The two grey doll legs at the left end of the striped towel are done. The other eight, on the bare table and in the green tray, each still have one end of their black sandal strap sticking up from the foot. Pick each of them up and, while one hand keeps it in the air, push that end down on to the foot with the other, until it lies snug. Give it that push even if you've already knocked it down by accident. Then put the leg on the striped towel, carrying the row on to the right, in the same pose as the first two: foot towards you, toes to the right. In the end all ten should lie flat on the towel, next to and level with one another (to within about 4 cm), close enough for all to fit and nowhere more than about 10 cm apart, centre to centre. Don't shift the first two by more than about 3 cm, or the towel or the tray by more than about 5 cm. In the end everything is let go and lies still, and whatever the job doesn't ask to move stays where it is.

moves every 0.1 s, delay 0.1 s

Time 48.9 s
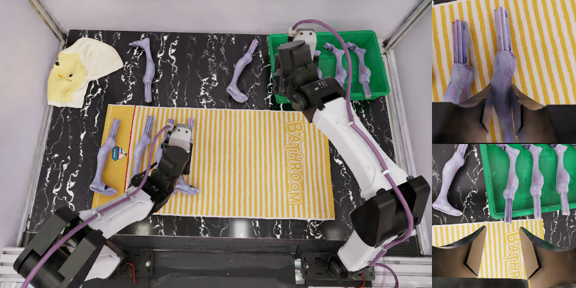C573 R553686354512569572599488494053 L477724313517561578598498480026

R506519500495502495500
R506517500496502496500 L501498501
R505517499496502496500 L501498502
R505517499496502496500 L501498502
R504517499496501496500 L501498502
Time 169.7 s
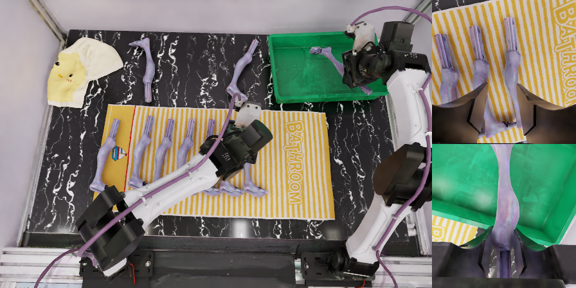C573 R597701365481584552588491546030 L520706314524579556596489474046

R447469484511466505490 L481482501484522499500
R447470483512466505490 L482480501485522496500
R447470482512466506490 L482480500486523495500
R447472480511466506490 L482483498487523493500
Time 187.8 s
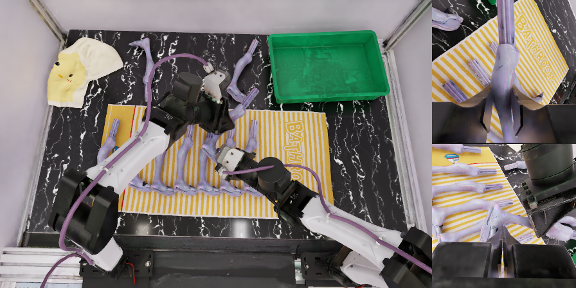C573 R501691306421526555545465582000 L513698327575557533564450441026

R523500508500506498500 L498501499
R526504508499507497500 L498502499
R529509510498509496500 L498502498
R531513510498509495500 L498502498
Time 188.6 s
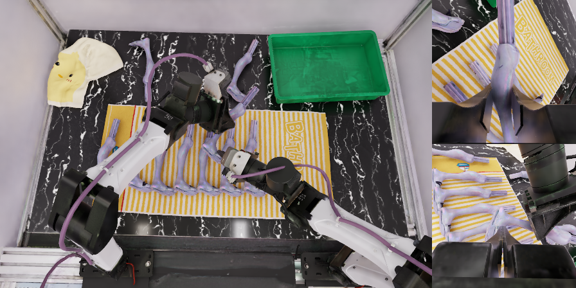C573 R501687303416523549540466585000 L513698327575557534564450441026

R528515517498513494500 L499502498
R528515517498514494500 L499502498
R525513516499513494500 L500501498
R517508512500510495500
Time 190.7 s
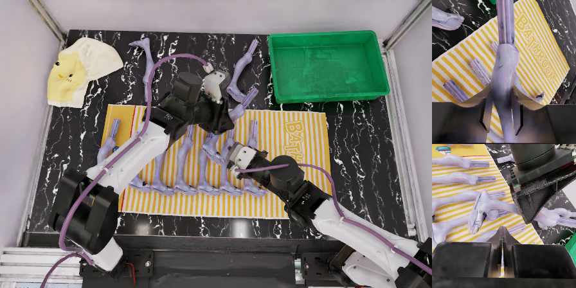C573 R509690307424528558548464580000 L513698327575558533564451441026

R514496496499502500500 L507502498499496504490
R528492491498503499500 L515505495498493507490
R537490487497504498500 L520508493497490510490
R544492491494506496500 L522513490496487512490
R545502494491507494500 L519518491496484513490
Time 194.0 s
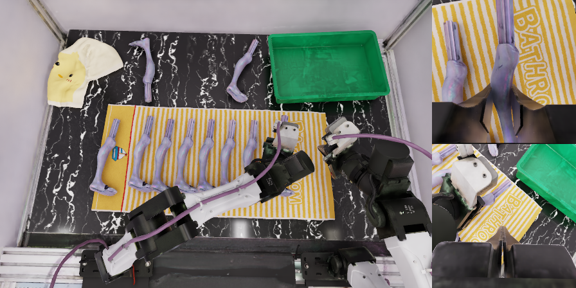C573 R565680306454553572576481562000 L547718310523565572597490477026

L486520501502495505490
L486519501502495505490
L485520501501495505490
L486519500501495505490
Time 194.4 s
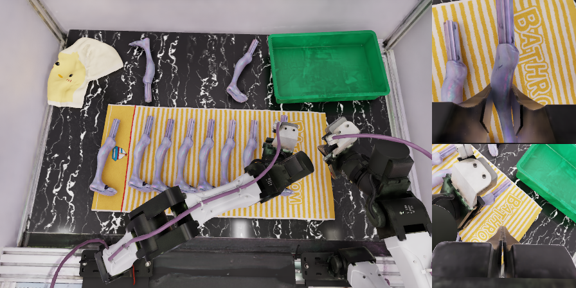C573 R565680306454553572576481562000 L546719310522565573597492479026

L491513500500496503490
L495505500
L496503500
L496503500
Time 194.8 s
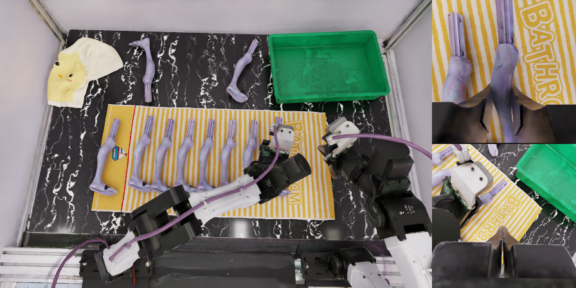C573 R565680306454553572576481562000 L545722310519565574598493482026

L497503500
L497503499
L497502499
L497502499
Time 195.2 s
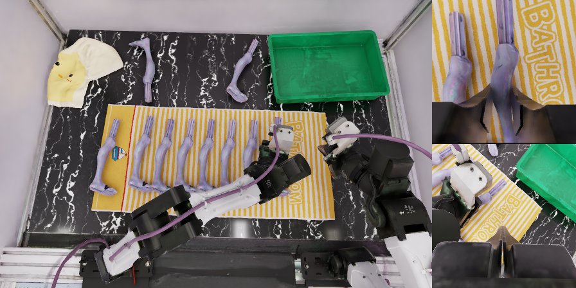C573 R565680306455553572576481562000 L544722310518564574598493482026

L498502499
L498501499
L498501499
L498501499
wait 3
L499501499500501501521
L499501499500501501521
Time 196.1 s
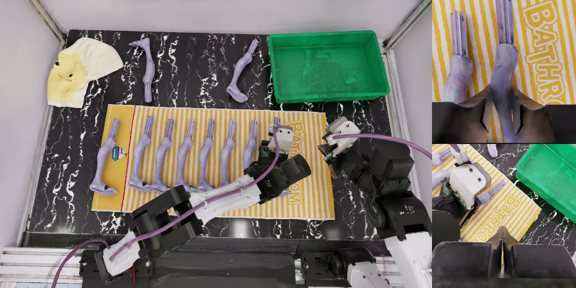C573 R565680306454552572576481562000 L544722310517564575598493483026

L499500499500501501519
L503498500
L505496501
L505496501
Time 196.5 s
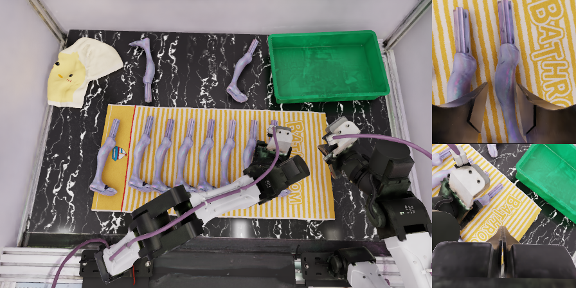C573 R565680306454552572576481562000 L542724310516565574598496483046

L505496501
L502477498
L498459494499501497500
L491451506498502496500
L488441519498503493500
L488446533499504491500
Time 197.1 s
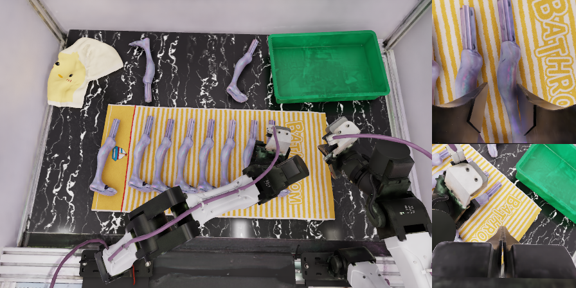C573 R565680306454552572576481562000 L540719309516567573598498481046

L486457544499504491500
L486468548498505492500
L496474534499506492500
L501471533501508490504
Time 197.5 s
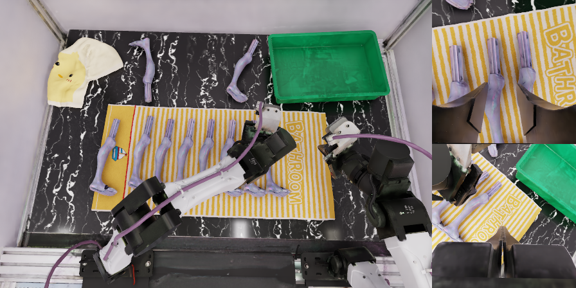C573 R565680306454552572576481562000 L532713322516569571598495482046

L502471535502509490500
L500470542503509489500
L500470539503506489500
L500470541505507489500
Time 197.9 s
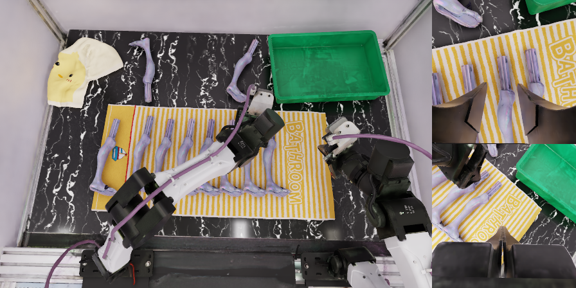C573 R565680306454552572576481562000 L528710332522568570597492478049

L501474540505508490500
L501475544505510491500
L501478539505507492500
L498479541506507492505
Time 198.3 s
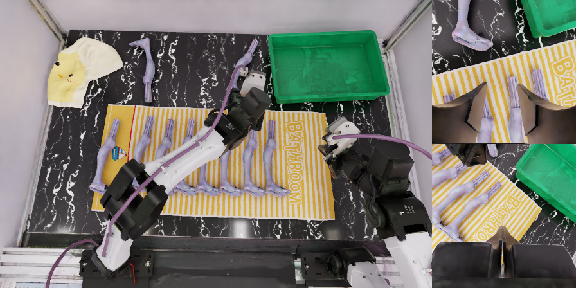C573 R565680306454553572576481562000 L525706343527566571596488474049

L498480539506508492505
L498478545507510492500
L499478540507508492500
L497477542508508492500
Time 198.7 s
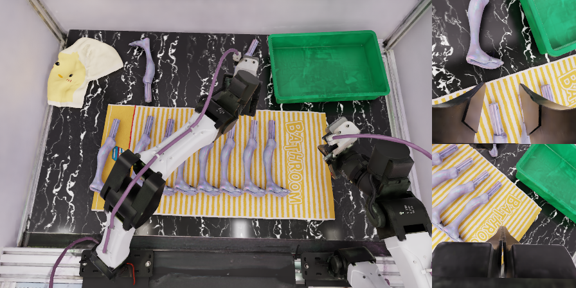C573 R565680306454553572576481562000 L521705353531563571595487470053

L498477541509509493500
L498476546510510493500
L498477539509508493500
L496479539509508493506
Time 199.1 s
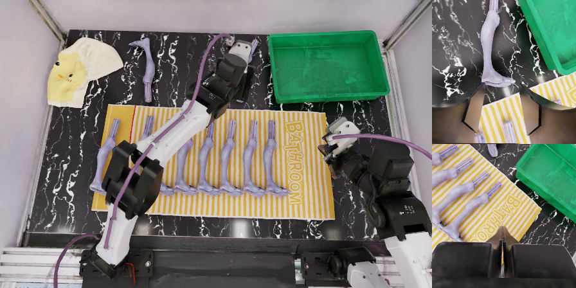C573 R565680306454553572576481562000 L518703364535559573593487466053

L498480535509508494506
L501481536510508494500
L500482533509508494500
L501482525508507494500
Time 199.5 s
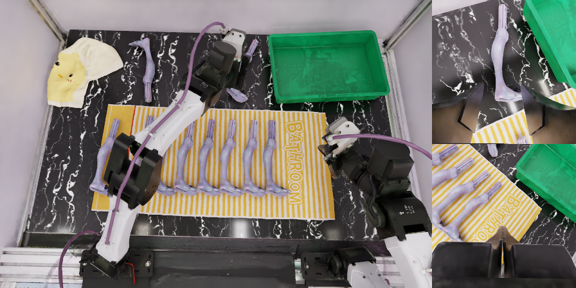C573 R565680306454553572576481562000 L515703373538556574592488462059

L503484521507506494500
L506485518507505494500
L508486518507505494500
L507487518506505494500
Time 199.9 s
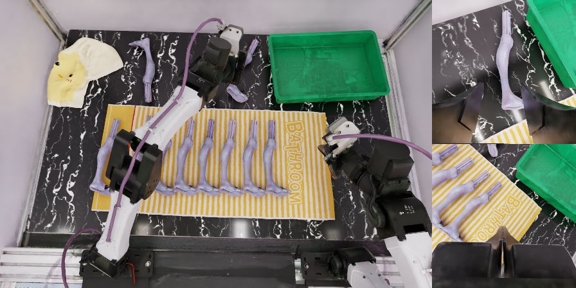C573 R565680306454553572576481562000 L515705376540554574591488460059

L505487517506504494500
L504486518506504494500
L504486518507504494500
L505484516507504494500
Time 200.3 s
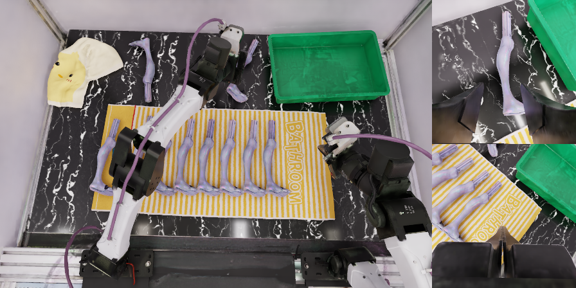C573 R565680306455553572576481562000 L515707378541554574591488459059

L505483513506504495500
L505481511506503495500
L505479511506503495500
L504480510505503495500
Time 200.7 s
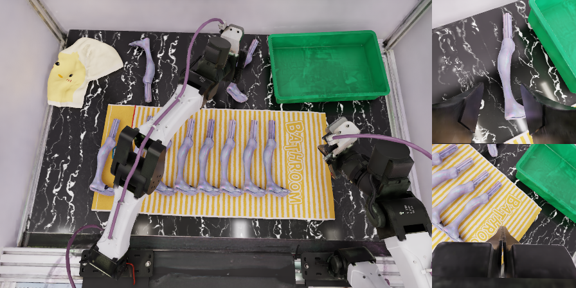C573 R565680306455553572576481562000 L515707379541553574590488459059

L504481510505503494500
L504483509505503495500
L502489506503502496500
L501495503
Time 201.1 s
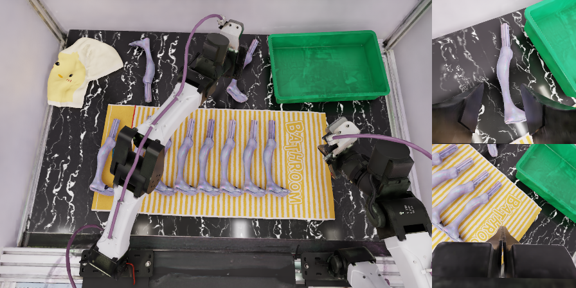C573 R565680306455553572576481562000 L516703382544548575589486456059

L502498500
hold
L501502499
L500502499
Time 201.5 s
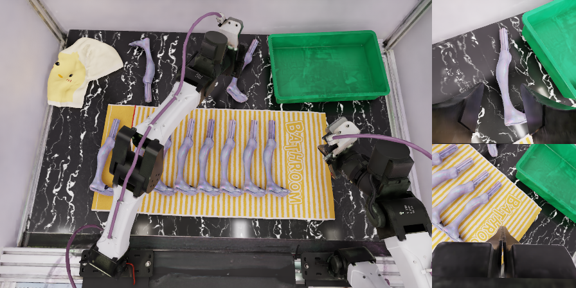C573 R565680306455553572576481562000 L516702382546547575588485455059

L500502499
L500502499
hold
L500502499
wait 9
L505514505500500502492
L510527511501501503492
L512533513502501504494
L512538515502501504500
L513534516503501503500
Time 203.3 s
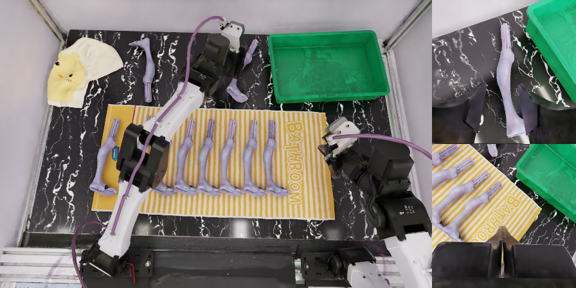C573 R565680306455553572576481562000 L518715385544551574589486456051

L515521518506501502500
L515515515506501501500
L512507511505501501500
L510501509505501500500
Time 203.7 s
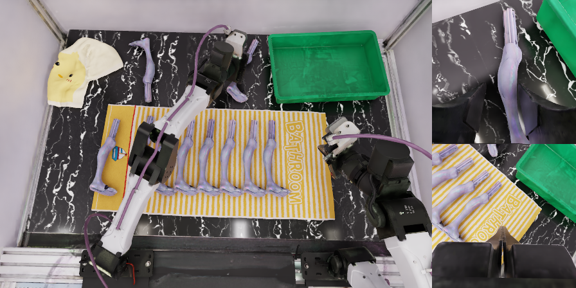C573 R565680306455553572576481562000 L521725389544551574589488456051

L508497508505501500500
L506501504503501501500
L506499503503501501500
L504499502
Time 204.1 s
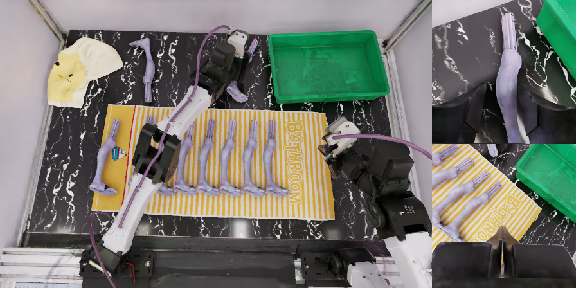C573 R565680306455553572576481562000 L522725391545548575589488455051

L504499500
L504499500
L504499500
L504499500
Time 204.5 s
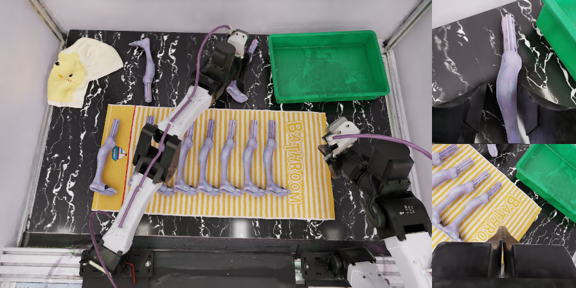C573 R565680306455553572576481562000 L522725391545548575589488455051

L503499500
L502499499
L501499499501501501460
L501499500500500500460
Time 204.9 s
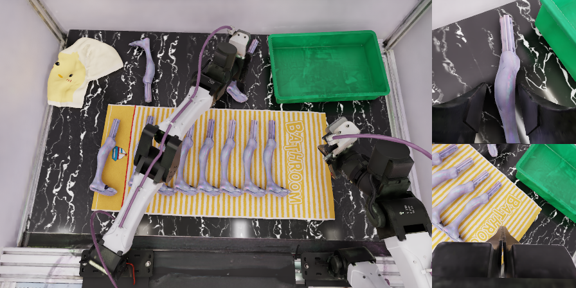C573 R565680306455553572576481562000 L523725391545548576588489454040

L500499500500500500460
L499499500500500500474
L499499500500500500474
L499499500500500500474
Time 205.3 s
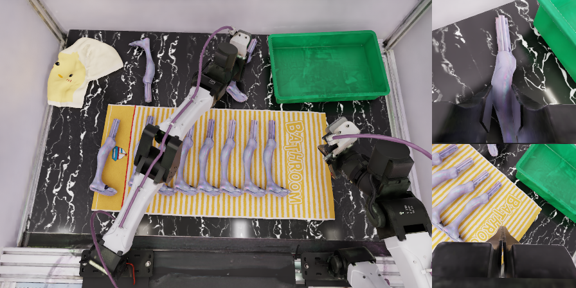C573 R565680306455553572576481562000 L523725391545548576588490454026

R489504503504495503500 L497487501502500499490
R477509506507490506500 L494474501503499498490
R468511508510486508500 L492460500505499497490
R463506509512483509500 L490446498507500496490
R464498510512484509500 L491439498508500495490
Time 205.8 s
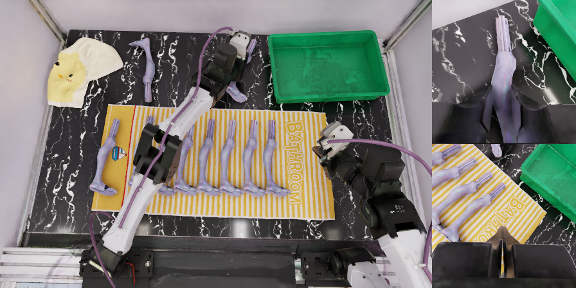C573 R561686307448548571572481566000 L522725390545549575588490454026

R462495511513484510500 L492429492509501493490
R460496510514483510500 L492421487510501490490
R465496507511485509500 L492428488509501491490
R467495506511485508500 L496435481508502489490
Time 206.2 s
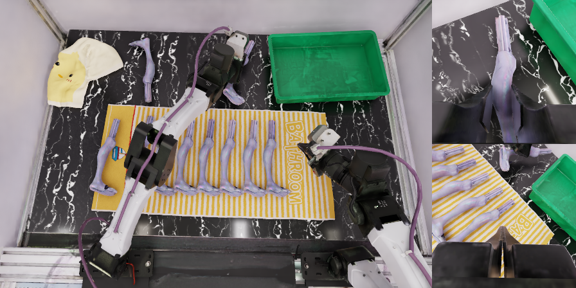C573 R552689310436538567564479574000 L519716384545549575588490454026

R468491506511486508500 L499445474506503488490
R465493505511485509500 L498459461502503488490
R464498503510484508500 L501461457500504488490
R465498502510484508500 L505458457501504487490
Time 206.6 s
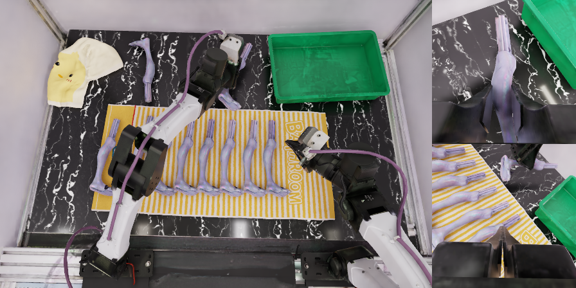C573 R545690312428530562557476578000 L516712374547549574587486454026

R466496502510485508500 L508455457502504486490
R472493501509487507500 L511457466503504487490
R471493500509488507500 L514460464502504487490
R470495500508488507500 L514463462501504487490
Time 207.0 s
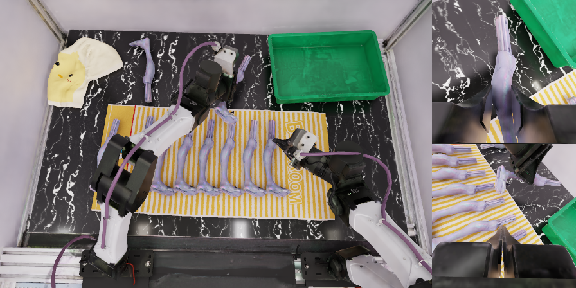C573 R538691314420522556550473582000 L516708363551548571585480452026

R467499500508488506500 L511468456499504488490
R473500499506489505500 L511469463500504488490
R475497500505492505500 L512467469501503488490
R477494501505494504500 L511468474501503488490
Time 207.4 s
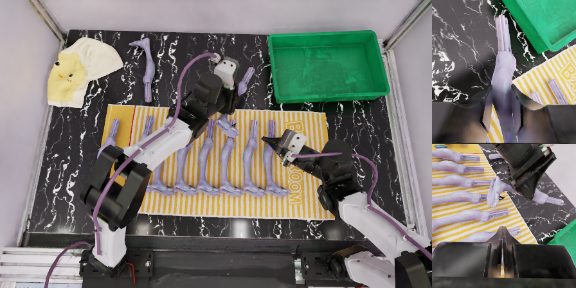C573 R531693315415517551544470584000 L517706351555548568583475451026

R476494501504494504500 L509472475500502490490
R479495502503496503500 L509473476500503490490
R482492505503497503500 L509473479501502491490
R484489506503498503500 L508475482501502491490
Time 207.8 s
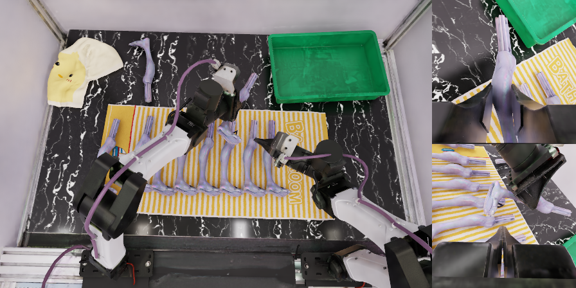C573 R526695314413516546541470586000 L518705345557548566582471451026

R485488507503498503500 L507476484501502492490
R486488508503499503500 L507476486502502492490
R486489508503499503500 L506476486502502492490
R486490507503499503500 L506476486501502492490
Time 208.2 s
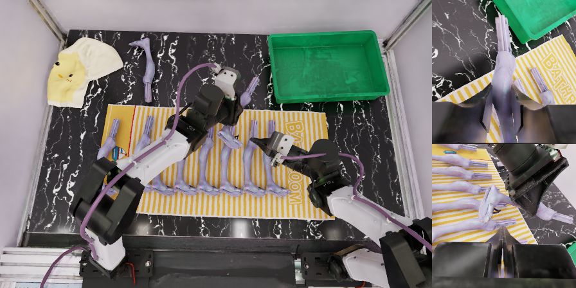C573 R523695315412515546540470587000 L519704342558548565581469450026

R488490506503499503500 L506476488502502492490
R490489506503499503500 L506477491502502492490
R492488506503499502500 L505479492502501493490
R492488505502499502500 L504480493502501493490
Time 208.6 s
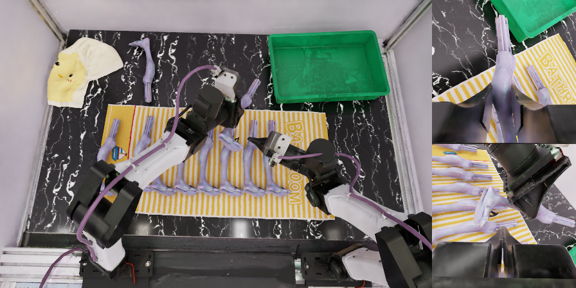C573 R522695316412514545540469587000 L519703340559548565581468450026

R492488505 L504480494502501493490
R493490504 L504479494502501494490
R494492503 L504479496502501494490
R496497501 L504483498502501495490
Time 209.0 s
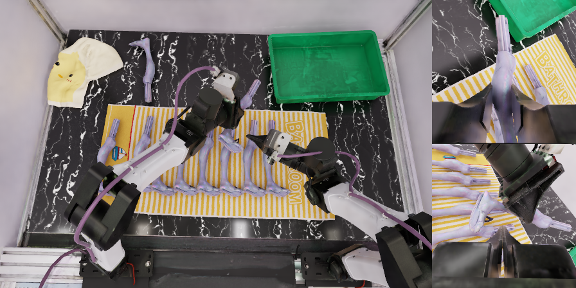C573 R521692317412512545539468586000 L520700339561545565579466450026

L503493499501501497490
L501503499
L499508499
L499508499
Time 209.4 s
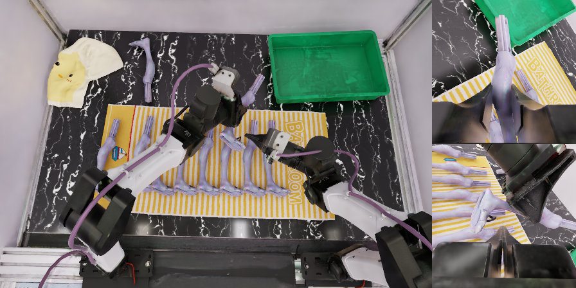C573 R520692317411512545539468586000 L521696339563542566578464449026

L499506500
L499506500
L499506500
L499506500
L499505500
L499505500
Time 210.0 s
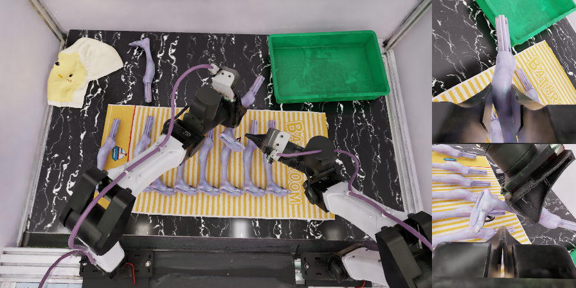C573 R520692317411512545539469586000 L521697339563542565578464449026

L499505501
L499504500
L499504500
L499504500
L499504500
L500504500
L500503500
hold
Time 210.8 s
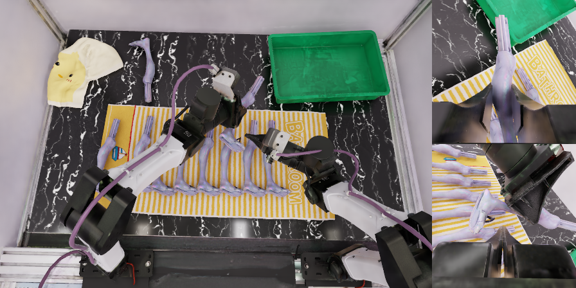C573 R520692317411512545539469586000 L521698339563543565578464449026

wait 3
R505500497 L499499500
R509499495 L499499499
R511499493 L499499499
R510499492 L499499498
R507501493 L499499499
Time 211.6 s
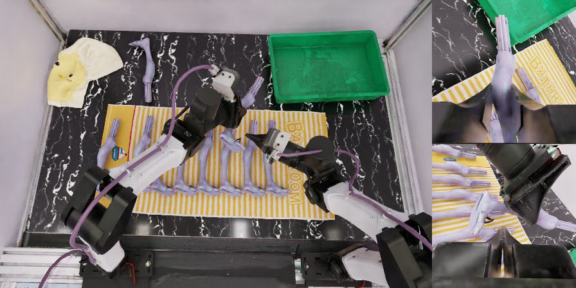C573 R521691317412511545540468586000 L521698338563543565578464449026

R502505494 L499498499
R499508495 L500496500
R496508496 L500496500
R497508498 L500496500
R497507498 L500496500
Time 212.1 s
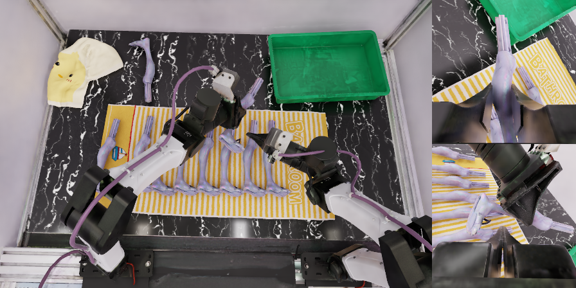C573 R520691317411512545540468586000 L521699338563544565578464449026

R499505499 L500497499
R501502500 L500497500
L500496500
L500495500
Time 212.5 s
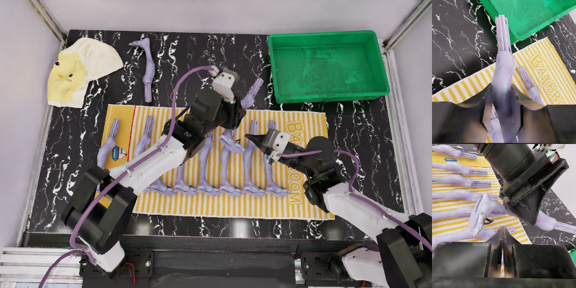C573 R520692316411512545539469586000 L521699338563544565578464449026

L500496500
L500496500
L500496500
L500496500
L500496500
L500496500
L500498500
hold
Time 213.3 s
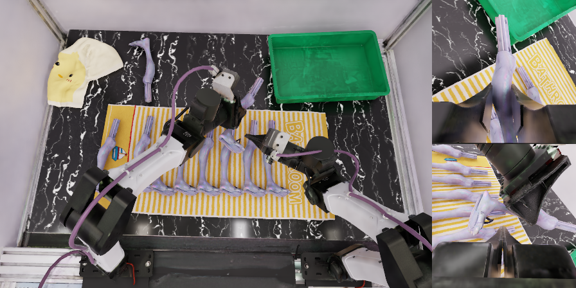C573 R520692316411512545539469586000 L521698338563543565578464449026

hold
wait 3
R500502499
R492503501
R486504502
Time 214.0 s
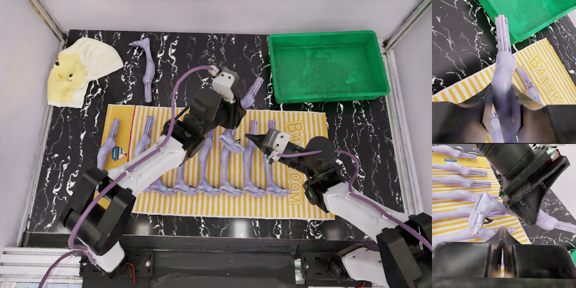C573 R520692317411512545540468586000 L520698338563543565578464449026

R484504503
R486498502
R490490502503501502500
R490486501503501502500
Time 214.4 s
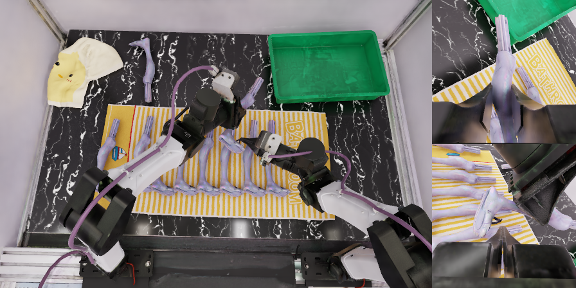C573 R517697315412515544538470587000 L520698338563543565578464449026

R489486498503500502500
R491487499502500502500
R492487498502500502500
R491488496502500502500
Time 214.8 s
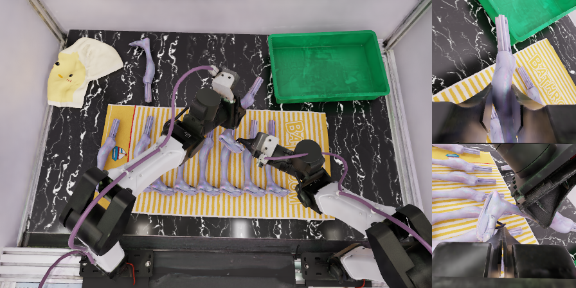C573 R515696315412515545539469587000 L520698338562543565578464449026

R489488494502499503500
R489488492502499503500
R490487491502498503500
R491488492502498503500
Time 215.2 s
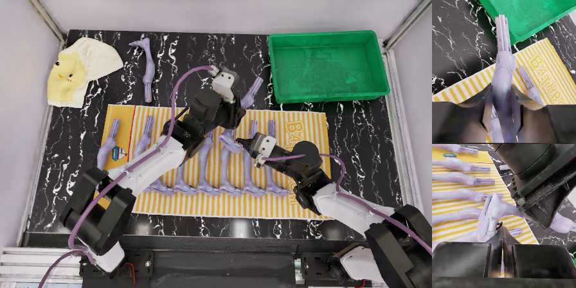C573 R514696315413515547541469586000 L520698338562543565578464449026

R493488493502498503500
R494488493502497503500
R494488493502497503500
R494488493502497503500
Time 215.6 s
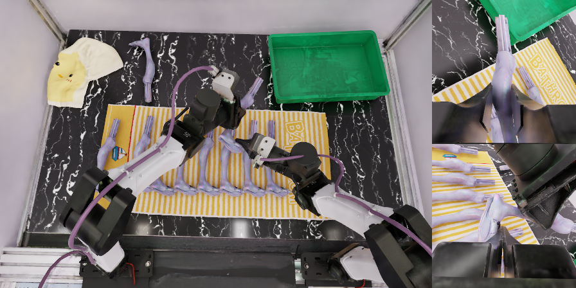C573 R514696315413515548541469586000 L520698338562543565578464449026

R494488493502497503500
R494488494502497502500
R494489495502497502500
R494490496502496502500 L500499502
